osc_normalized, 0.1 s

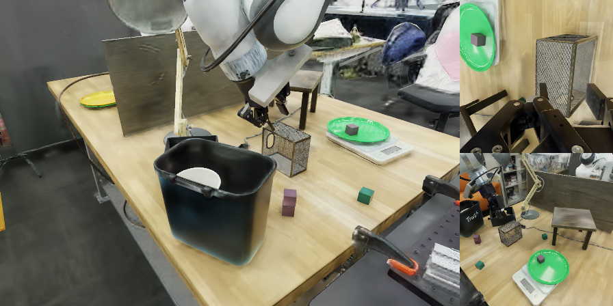R 478 87 149, 0 -57 -82, 2 82 -57, 46. Camera 24 560 428, 70 -52 -50, -60 -80 -2

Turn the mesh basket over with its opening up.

[0.001, -0.031, -0.031, -0.072, 0.006, -0.002, -0.06]
